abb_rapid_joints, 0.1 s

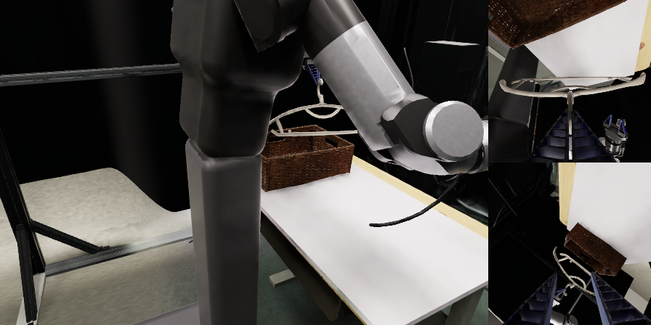R joints -31 -37 -15 -70 -89 92 -35, 439 -222 298, 30 79 -53, -78 -12 -61, 49. L joints -57 66 -32 -73 112 99 2, 376 227 365, -19 -53 -83, 93 -38 3, 6. Camera -300 -676 594, 37 82 -43, 91 -41 0
T_ROB_R: MoveAbsJ [-31.3,-37.1,-15.1,-69.5,-89.0,92.3,-34.8], vmax, fine, tool0;
T_ROB_R: g_MoveTo 49.1;
T_ROB_L: MoveAbsJ [-56.7,66.2,-31.8,-73.3,111.6,99.1,1.6], vmax, fine, tool0;
T_ROB_L: g_MoveTo 5.6;

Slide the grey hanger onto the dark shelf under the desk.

T_ROB_R: MoveAbsJ [-33.5,-37.1,-15.8,-63.7,-90.9,93.3,-33.6], vmax, fine, tool0;
T_ROB_R: g_MoveTo 43.6;
T_ROB_L: MoveAbsJ [-58.5,63.8,-34.4,-72.2,114.8,97.2,2.8], vmax, fine, tool0;
T_ROB_L: g_MoveTo 0.0;
